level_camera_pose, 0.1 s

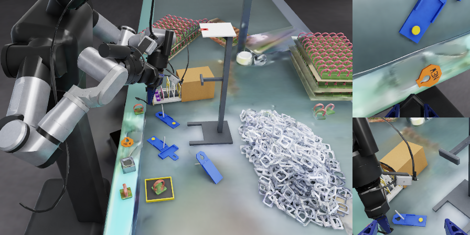R -76 537 912, 41 41 81, 80 26 -54, 62. L -120 800 1095, -14 92 -37, -17 -39 -90, 24. Camera 962, -1 63 78, 100 1 0
R481634478541541581580526446062 L470700524486592463483461410024

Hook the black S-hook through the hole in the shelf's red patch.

R486625485541539582578531446061 L475693523481588457498456410011
